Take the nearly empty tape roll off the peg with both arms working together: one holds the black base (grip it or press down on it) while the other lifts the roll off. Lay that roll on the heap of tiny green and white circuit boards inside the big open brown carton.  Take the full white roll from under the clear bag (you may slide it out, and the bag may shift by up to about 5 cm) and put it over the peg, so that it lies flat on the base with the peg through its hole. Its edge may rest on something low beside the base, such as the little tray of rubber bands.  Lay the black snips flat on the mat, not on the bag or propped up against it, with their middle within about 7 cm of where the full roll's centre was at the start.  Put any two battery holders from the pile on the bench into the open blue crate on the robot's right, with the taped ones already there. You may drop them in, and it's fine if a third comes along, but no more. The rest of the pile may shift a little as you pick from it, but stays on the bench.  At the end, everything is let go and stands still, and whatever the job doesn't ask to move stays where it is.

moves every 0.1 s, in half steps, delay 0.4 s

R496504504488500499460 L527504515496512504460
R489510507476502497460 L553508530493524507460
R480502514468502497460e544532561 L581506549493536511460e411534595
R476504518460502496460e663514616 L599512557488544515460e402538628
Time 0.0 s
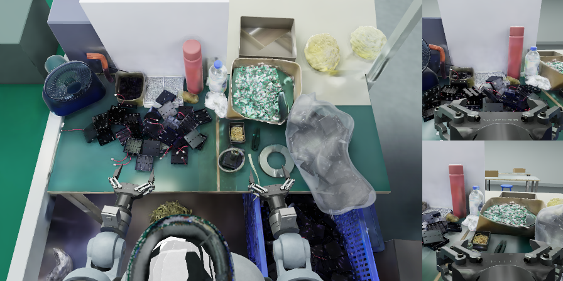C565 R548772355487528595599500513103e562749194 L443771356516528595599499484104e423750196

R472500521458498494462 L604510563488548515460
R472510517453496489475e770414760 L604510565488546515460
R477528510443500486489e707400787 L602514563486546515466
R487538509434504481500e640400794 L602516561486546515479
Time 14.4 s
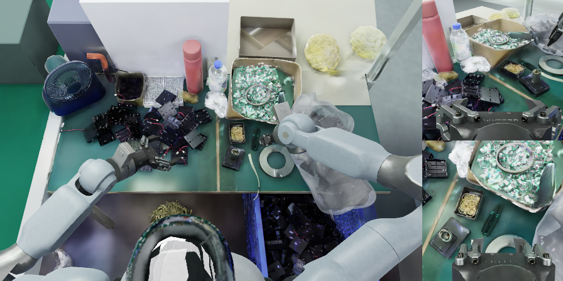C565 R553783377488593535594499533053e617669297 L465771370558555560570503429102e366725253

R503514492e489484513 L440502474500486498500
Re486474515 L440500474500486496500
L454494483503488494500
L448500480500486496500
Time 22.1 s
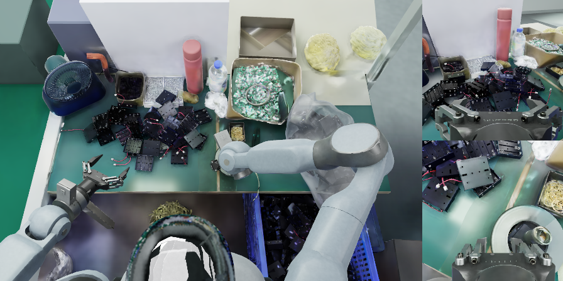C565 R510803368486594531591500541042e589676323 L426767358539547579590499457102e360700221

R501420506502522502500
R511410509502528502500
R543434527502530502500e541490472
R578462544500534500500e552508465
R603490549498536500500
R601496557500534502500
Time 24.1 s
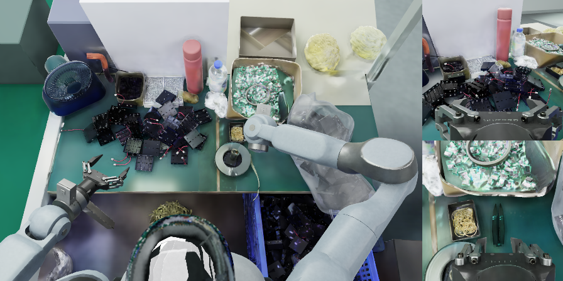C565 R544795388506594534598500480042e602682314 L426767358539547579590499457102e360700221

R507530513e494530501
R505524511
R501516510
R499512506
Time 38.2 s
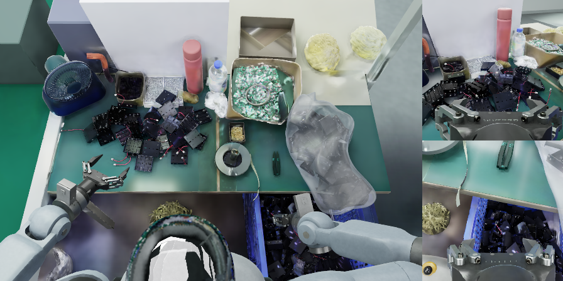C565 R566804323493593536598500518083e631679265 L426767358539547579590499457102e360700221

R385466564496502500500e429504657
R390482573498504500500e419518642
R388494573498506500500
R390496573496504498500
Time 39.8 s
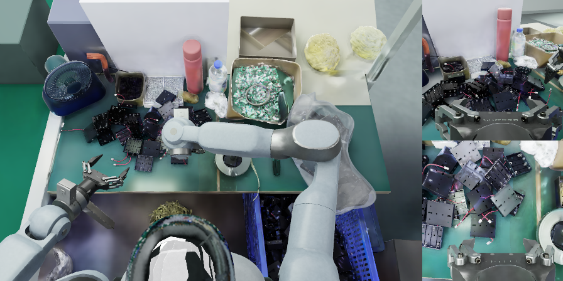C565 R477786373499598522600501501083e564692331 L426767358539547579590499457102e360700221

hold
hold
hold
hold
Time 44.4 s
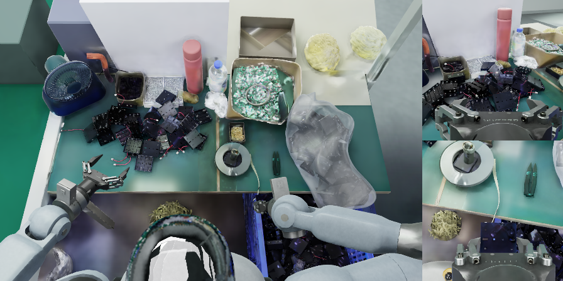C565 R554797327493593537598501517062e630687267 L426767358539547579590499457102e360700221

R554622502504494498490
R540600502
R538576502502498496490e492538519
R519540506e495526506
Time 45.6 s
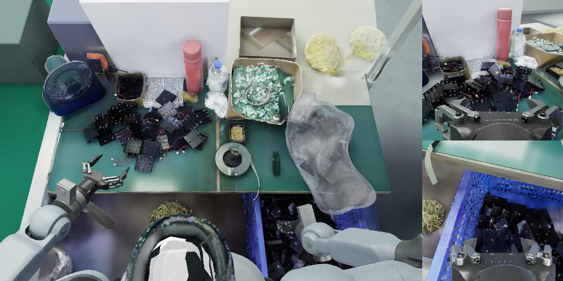C565 R574834324490591541597500524082e630694265 L426767358539547579590499457102e360700221

hold
hold
hold
R494476497500500500521
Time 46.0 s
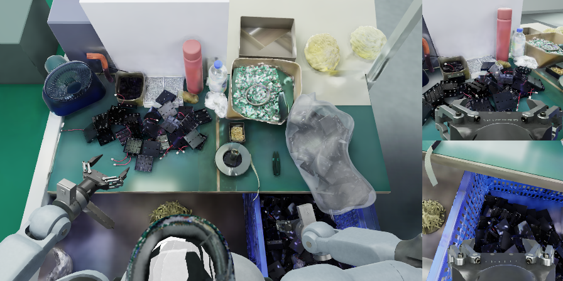C565 R574833324489591541597500524082e630694265 L426767358539547579590499457102e360700221

R490454497500500500521
R478424496502500500515
R470404495
R465394492
R464394494
R470414495
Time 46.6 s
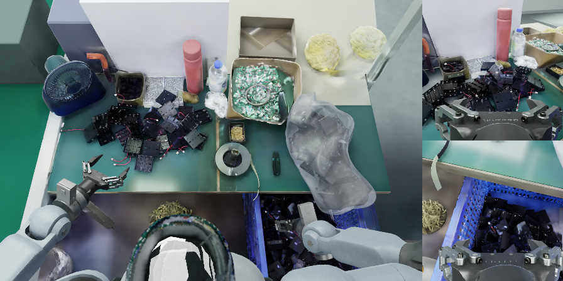C565 R574825323491591541597499524102e631690260 L426767358539547579590499457102e360700221

R474432497
R484464498
R492488501
hold
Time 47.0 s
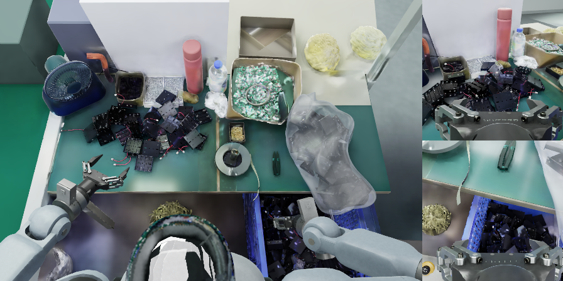C565 R569805322490591541597500524102e633682250 L426767358539547579590499457102e360700221

hold
hold
hold
hold
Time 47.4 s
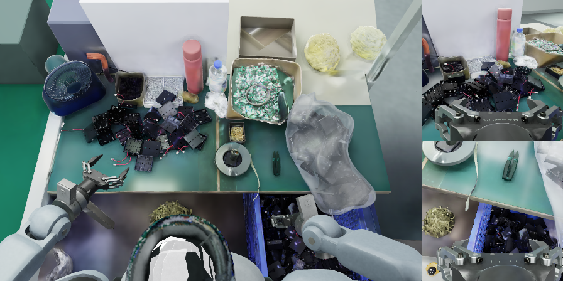C565 R567801322490591541597500524102e633680247 L426767358539547579590499457102e360700221

hold
hold
hold
hold
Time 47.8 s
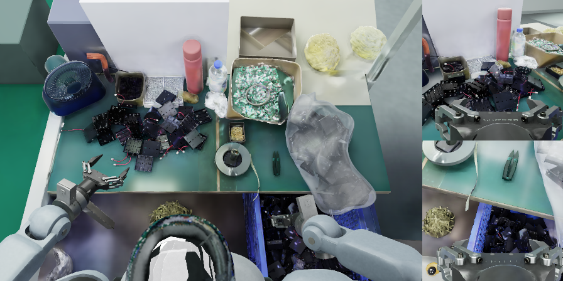C565 R567801322490591541597500524102e633680247 L426767358539547579590499457102e360700221

hold
hold
hold
hold
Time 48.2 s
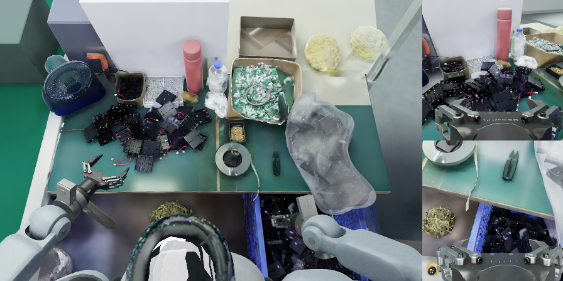C565 R567801322490591541597500524102e633680247 L426767358539547579590499457102e360700221

done
